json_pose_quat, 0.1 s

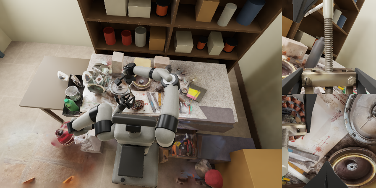R 420 85 195, -7 -8 -99, 77 63 -11, 0. L 344 64 140, 69 -63 36, -72 -54 43, 64. Camera -199 -32 1178, 48 2 -88, 7 -100 2
{"right": {"position": [0.420, 0.085, 0.195], "rotation": [0.014, -0.428, -0.902, 0.053], "gripper": 0.000}, "left": {"position": [0.344, 0.064, 0.140], "rotation": [0.475, 0.560, -0.072, 0.675], "gripper": 0.064}}

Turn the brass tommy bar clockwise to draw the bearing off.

{"left": {"position": [0.344, 0.064, 0.143], "rotation": [0.475, 0.562, -0.074, 0.673], "gripper": 0.023}}
